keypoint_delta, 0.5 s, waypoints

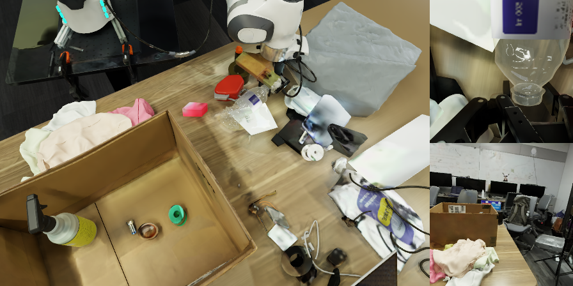R 170 739 577, 1 100 -2, -69 2 73, 37. Camera 797, 0 89 45, 100 0 0

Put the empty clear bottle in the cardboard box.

R451432537469502532519499479
